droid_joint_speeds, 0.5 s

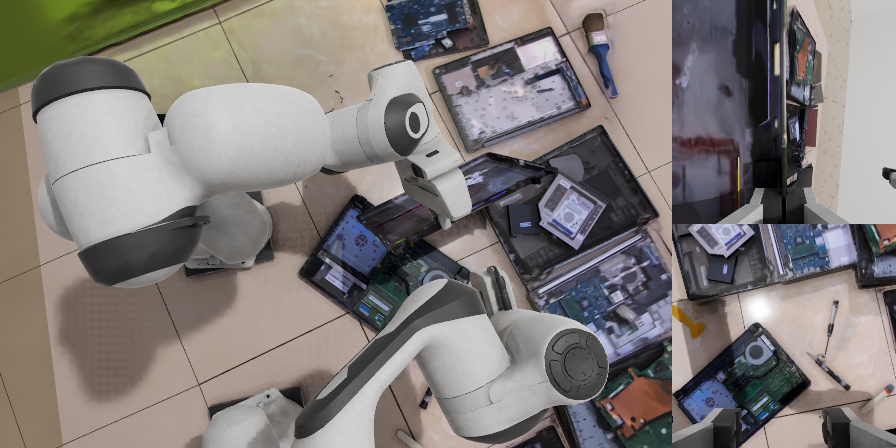R joints 8 -22 12 -141 7 121 59, 402 -79 351, 1 4 -100, 2 -100 -4, 46. L joints 33 -18 -28 -156 -81 110 89, 392 116 278, 19 -85 -49, 16 -46 87, 3. Camera 178 21 1123, 3 15 -99, 98 -22 0

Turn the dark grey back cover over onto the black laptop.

[0.06, 0.24, 0.12, 0.22, 0.01, 0.04, 0.17, 0.47, -0.05, 0.14, 0.07, -0.01, -0.05, -0.37, 0.22, 1.00]
